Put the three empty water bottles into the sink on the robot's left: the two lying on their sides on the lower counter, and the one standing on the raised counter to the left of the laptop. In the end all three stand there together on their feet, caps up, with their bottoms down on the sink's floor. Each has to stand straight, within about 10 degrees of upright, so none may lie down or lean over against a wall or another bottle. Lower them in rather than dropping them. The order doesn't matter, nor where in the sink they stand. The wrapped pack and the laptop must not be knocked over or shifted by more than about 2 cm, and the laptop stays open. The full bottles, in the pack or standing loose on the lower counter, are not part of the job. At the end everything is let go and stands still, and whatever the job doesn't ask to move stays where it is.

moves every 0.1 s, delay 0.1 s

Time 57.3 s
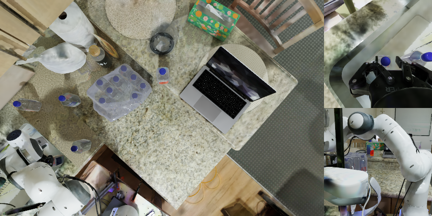C587 R328831178502582443400499495060e409705166

R509458520502499499500
R513456525502498499500
R516458527503498499500
R519462529503498499500
R521466530504497500500
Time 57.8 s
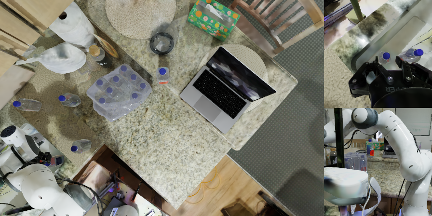C587 R331818186503583445400500495060e413698164

R524470532504496500500
R526472533505496499500
R529474534505496499500
R530474535506495498500
R531475536507495498500
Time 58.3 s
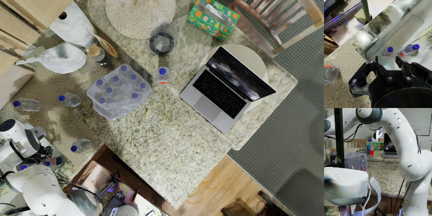C587 R339807196502586449400499495060e418692161

R532475536507495498500
R532475536507495498500
R533474535507495498500
R533474535507495498500
R534474535507495498500
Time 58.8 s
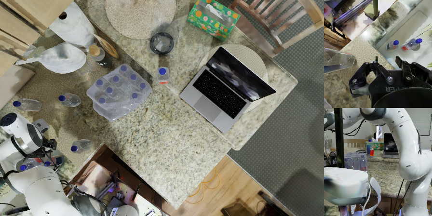C587 R350798208503589455400499493060e423687159

R535475534507495497500
R535475534506495497500
R535475534506495497500
R535475534506495498500
R536476533507496498500
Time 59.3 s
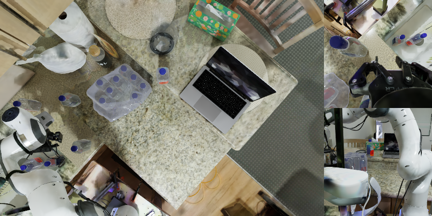C587 R361789219504592462400501491060e427683156

R537476532507496498500
R539476530507496498500
R540476529506497498500
R541476528506497498500
R542477526506497498500
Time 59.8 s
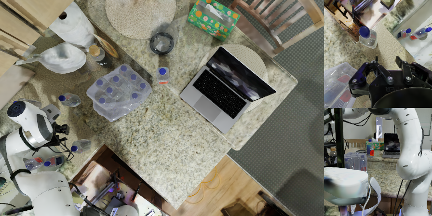C587 R374781229504595469400501491060e432680153

R542477525506497498500
R543478524506497498500
R544478523506497497500
R544479522506498497500
R544479521506498498500
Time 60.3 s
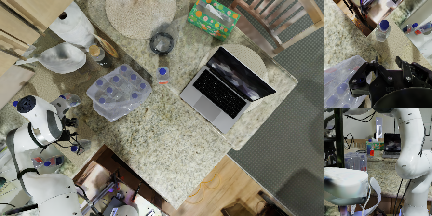C587 R389772239503597476400501492060e436677150

R544479520506498498500
R545480520507498498500
R544480521507498498500
R544480521507498498500
R543481522508498498500
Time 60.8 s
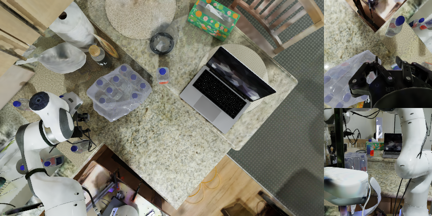C587 R405765246502598481400501494060e440674147

R543481523508498498500
R543481524508498498500
R543480524508498498500
R542480525508498499500
R542479526508498499500
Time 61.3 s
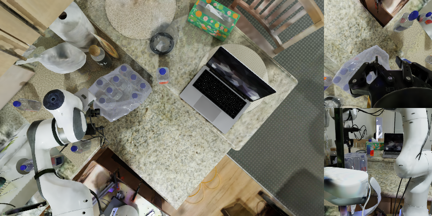C587 R420758252501599488400501495060e444672144

R542478527508499499500
R541478528508499499500
R540477529508499499500
R540477529508498499500
R540477529508498499500
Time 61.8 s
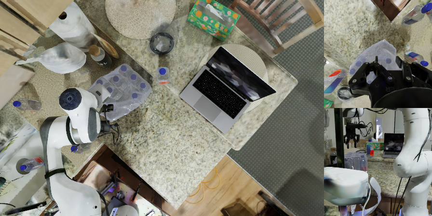C587 R435751259501600496400501497060e447672143

R540478529508498499500
R540478529508498499500
R540478529508498499500
R540478530508498500500
R540479530508499500500
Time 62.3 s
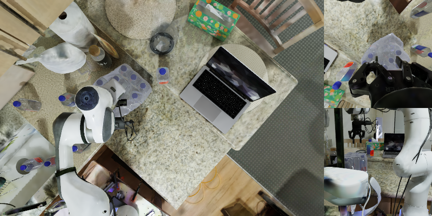C587 R449744265501600504400501498060e450672143

R539480531508499500500
R538481533508498501500
R538482534508498501500
R539483535508498501500
R540484536508498500500
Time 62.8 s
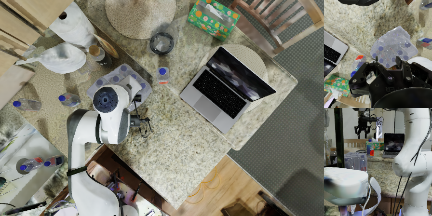C587 R466736272501599513400501500060e453672144

R540484536508498500500
R539484537509498500500
R539484537509498501500
R540485537508498500500
R541486537508498500500
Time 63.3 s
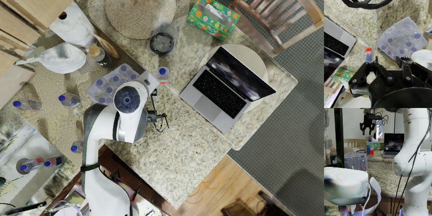C587 R480730279501598521400500501060e457675147

R541488538508498500500
R529492532507497500500
R527497533506497500500
R524500532506497499500
R524501532506497499500
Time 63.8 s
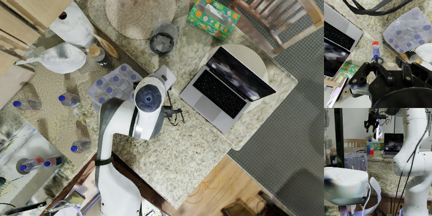C587 R493726286500596529400499502060e462679152

R518502527505497499500
R514506525504498499500
R510509523503498499500
R508510522503497499500
R507510520502497499500
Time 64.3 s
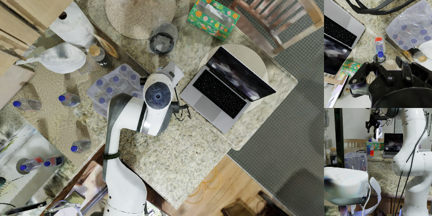C587 R497728291499595532400499502060e464682155

R507509519502497499500
R507508518503498499500
R507508518503498498500
R506508517503498498500
R505506515502497498500
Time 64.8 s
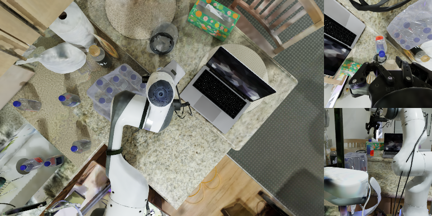C587 R499731294499595533400499502060e465684157

R504505513502497498500
R504503512501497498500
R504502512501498499500
R504501512501498499500
R503502511501498499500
